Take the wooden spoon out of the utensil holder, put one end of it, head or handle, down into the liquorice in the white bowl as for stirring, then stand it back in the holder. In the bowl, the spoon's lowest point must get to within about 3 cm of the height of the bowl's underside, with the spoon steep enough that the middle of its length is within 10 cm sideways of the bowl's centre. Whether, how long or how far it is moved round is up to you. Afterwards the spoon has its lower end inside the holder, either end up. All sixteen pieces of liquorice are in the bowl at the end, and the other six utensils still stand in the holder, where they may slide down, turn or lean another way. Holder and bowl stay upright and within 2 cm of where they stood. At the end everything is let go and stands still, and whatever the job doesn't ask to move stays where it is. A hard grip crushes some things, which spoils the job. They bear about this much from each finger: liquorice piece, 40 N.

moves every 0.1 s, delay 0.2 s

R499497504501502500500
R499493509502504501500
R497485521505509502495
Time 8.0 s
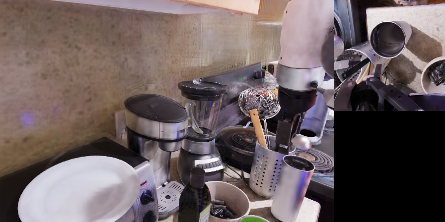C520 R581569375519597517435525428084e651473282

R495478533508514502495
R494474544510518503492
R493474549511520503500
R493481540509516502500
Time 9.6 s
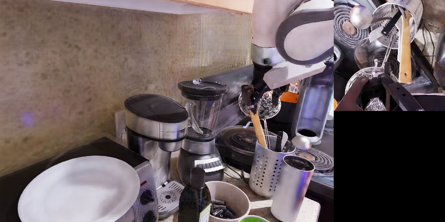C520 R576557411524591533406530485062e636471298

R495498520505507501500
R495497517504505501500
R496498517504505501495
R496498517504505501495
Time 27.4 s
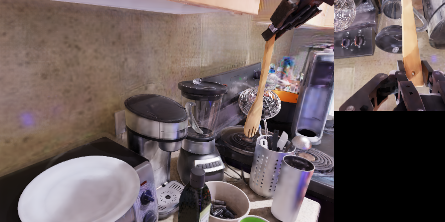C520 R566502394461571559418501443026e671482270

R542495514497505499490
R543501514497505499490
R543506514497505499490
R542510513498505499490
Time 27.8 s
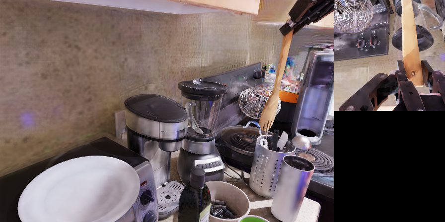C520 R579500399463571560415500448026e673484268

R529510508498503499490
R523515505498502499490
R517517503
R516519503
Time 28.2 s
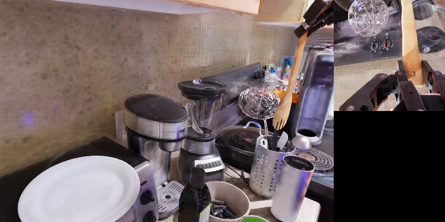C520 R589502403466571561413500451026e674485266

R514517504499501499490
R512514504
R509510503
R506509503
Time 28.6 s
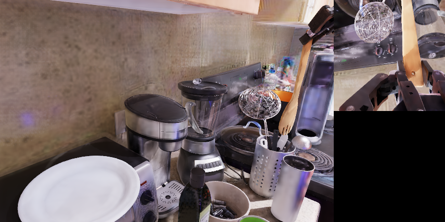C520 R594507404467573560412500452026e675486265

R505509502
R504510502
R504511502
R504510502
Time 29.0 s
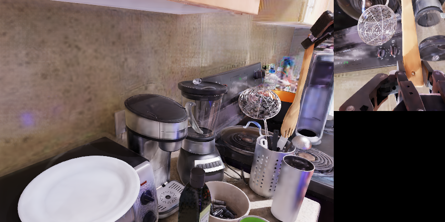C520 R596509404467573561412500452026e676487264

R502507502
R501504501
hold
hold
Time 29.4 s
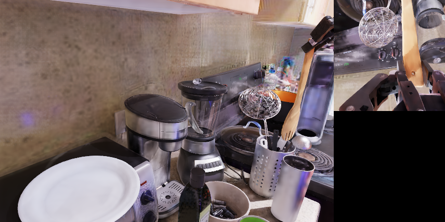C520 R596512405467573560412500452026e676487264

hold
R500504501
R500507501
R500517501499501499490
R500525501
R499534501
R499540501
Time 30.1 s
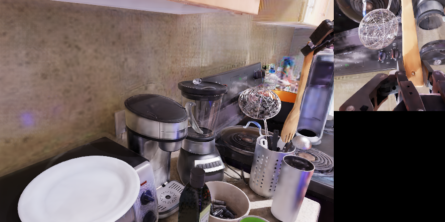C520 R597515405468573560412501452026e676487264

R499545501
R500549501
R500535501
R500536501
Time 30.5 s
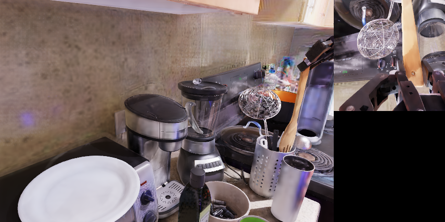C520 R596527405468573560412501452026e675487263

R499537502
R499533502
R498539505497502500490
R497542507496502500490
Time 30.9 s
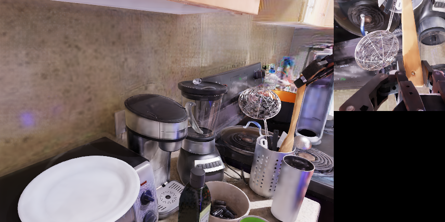C520 R597538404468573560413501452026e674486264

R498532508497502500490
R496531512495502499490
R495528515494502498490
R494525516494502498490
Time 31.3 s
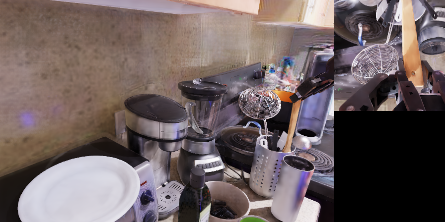C520 R596548405468575558413500452026e671483267

R493522517494502498490
R491518517494502498490
R491515516494502498490
R491513514494502499490
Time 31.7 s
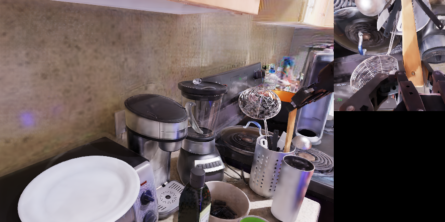C520 R596556408471578555412501452026e668479273

R492511512495502500490
R492508510495502500490
R492507510496502500490
R492507509496502501490
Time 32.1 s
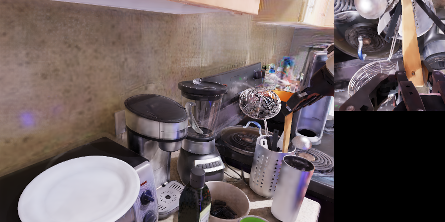C520 R595559410472580553412501452026e665477278

R492508509495502501490
R493506508496502501490
R493504507497501501490
R493501506497501501490
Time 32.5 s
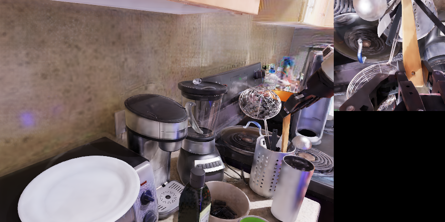C520 R595562411473582551412501452026e664476280

R493500505497501501490
R494499505
R494499505
R495499504
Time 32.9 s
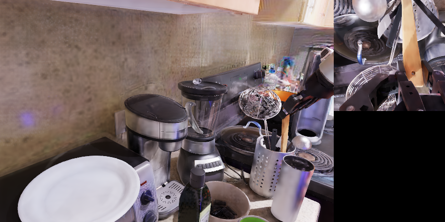C520 R594562412473582551412500453026e663476282

R497500503
hold
hold
hold
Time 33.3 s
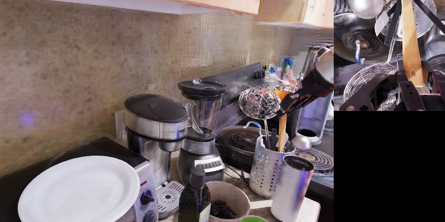C520 R593562413473583549412499453026e662475283

R501500498
R501500498
R501500498
R501500498
R501500498
R501500498
R500500498
R500500498501500500531
R500500498501500500531
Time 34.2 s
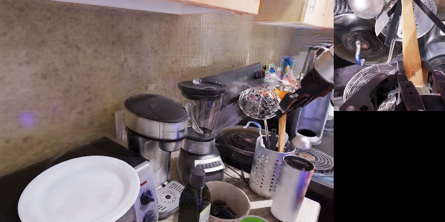C520 R593562413473583549412499453026e662475284

R500500498501500500531
R501500498501500500524
R501500498500500500516
R501501499500500500508
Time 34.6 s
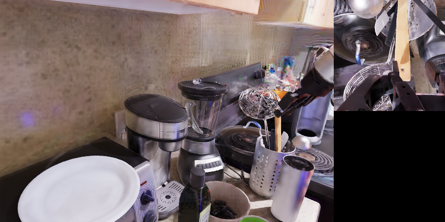C520 R593562413473583549412499453050e662475284

hold
hold
hold
hold
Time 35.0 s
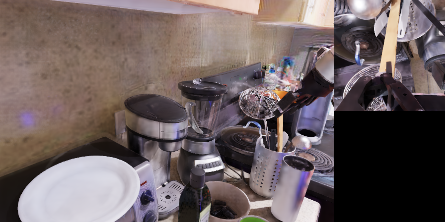C520 R593562413473583549412499453058e663475282

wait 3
R500494499
R501489497
R504474493501500500513
R507461488500500500513
R509451485500500500520
R509446484500500500512
R508454485500501500513
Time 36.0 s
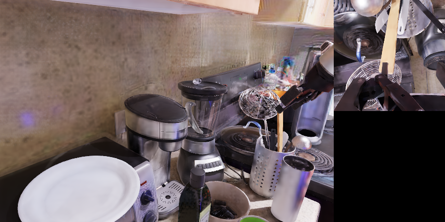C520 R594554411473582550412499453071e666478278

R505465488499501500506
R503480492
R500491496
R499497499
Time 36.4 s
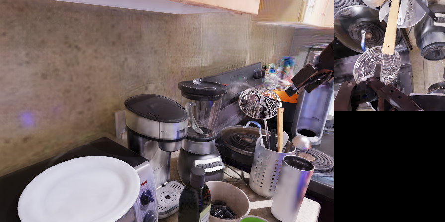C520 R597542407473582551412500453084e671481271

R498499501
R498499501
R498499501
R498499502
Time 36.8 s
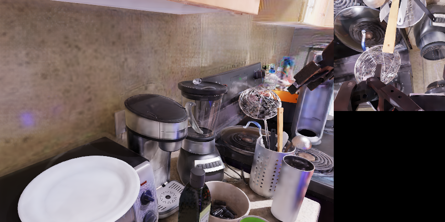C520 R597542406473582550412500453084e671482270

R498500502
R498501502
hold
hold
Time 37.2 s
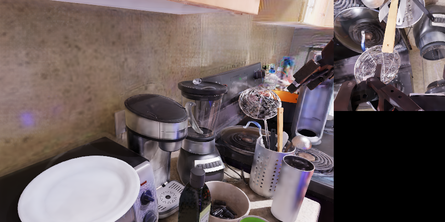C520 R597541406473583549411499454084e671482270

hold
hold
hold
hold
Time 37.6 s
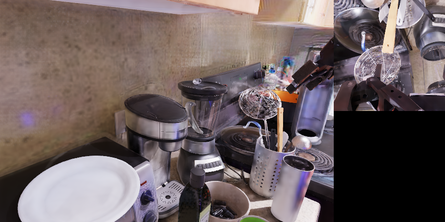C520 R596542407474583549411499454084e670481271

hold
hold
hold
hold
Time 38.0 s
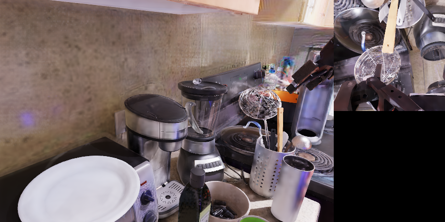C520 R596542407474583549411499454084e670481271

hold
hold
hold
hold
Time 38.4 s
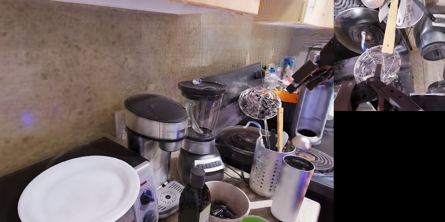C520 R596542407474583549411499454084e671481271

hold
hold
hold
hold
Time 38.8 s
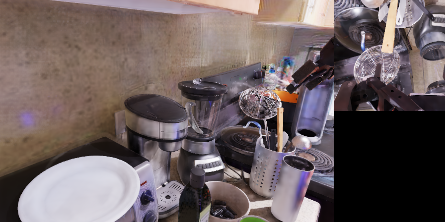C520 R596542407474583549411499454084e671481271

done
